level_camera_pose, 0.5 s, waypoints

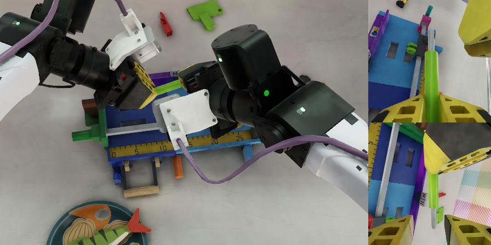R 34 628 331, -50 72 48, -33 -67 66, 28. L -31 658 347, 78 62 -2, 25 -34 -90, 12. Camera 859, 4 91 41, 100 -4 0
R508657333450572548467433566028 L492664337578562498525466410012

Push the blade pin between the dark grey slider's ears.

R508655332449570549468431565028 L492664337578562498526465410000
